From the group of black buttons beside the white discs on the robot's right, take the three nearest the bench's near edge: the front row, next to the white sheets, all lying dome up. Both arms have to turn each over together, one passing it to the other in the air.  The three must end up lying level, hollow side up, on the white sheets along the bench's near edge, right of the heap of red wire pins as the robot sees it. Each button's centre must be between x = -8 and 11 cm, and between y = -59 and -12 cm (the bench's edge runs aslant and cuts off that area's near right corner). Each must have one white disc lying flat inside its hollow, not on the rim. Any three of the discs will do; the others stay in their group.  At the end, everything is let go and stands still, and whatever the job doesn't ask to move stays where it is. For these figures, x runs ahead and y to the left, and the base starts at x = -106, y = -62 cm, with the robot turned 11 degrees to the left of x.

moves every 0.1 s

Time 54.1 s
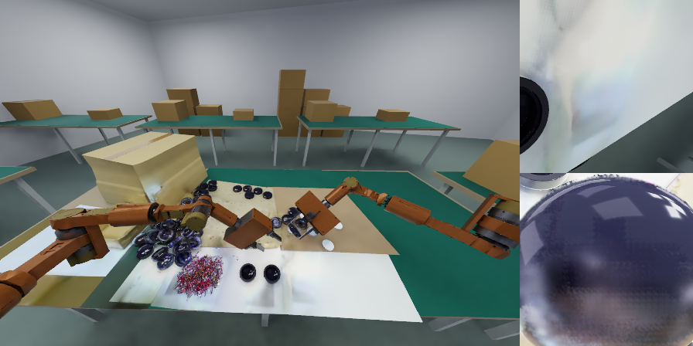C532 R534630344426562474447470579062e648587305 L511629329575566495566425499080e374583314 E500533

R489490495490511512490 L498491509499500485500
R489490495490511513490 L498490509499500485500
R490490495490511513504 L498490508499500485500
R490491494490511512500 L498490509498500485500
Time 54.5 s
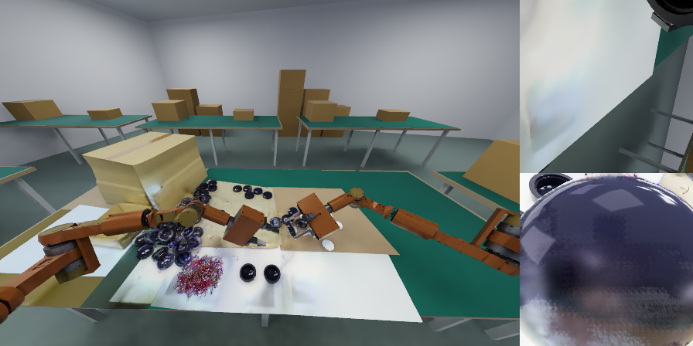C532 R529626343414546479464473589062e653593300 L511624332586550494550413498080e368591310 E500533

R490491495490511512490 L498491508498500486500
R489490495490511513490 L499490508498500485500
R489490495490511513504 L499490508499500485500
R490490494490510513500 L499491508498500485500
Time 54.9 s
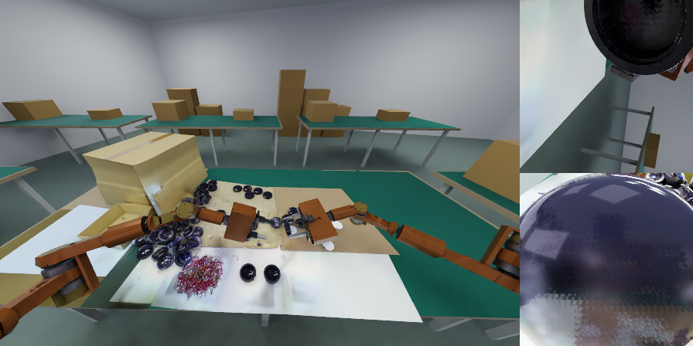C532 R524620341403523490486484598062e656602291 L509619337596527493527404499080e366605301 E500533

R490490495490510513490 L499491507498500485500
R490491495490511512490 L499491507498500485500
R490491494490511512504 L499490507498501485500
R490490494489511513500 L499489507498501485500
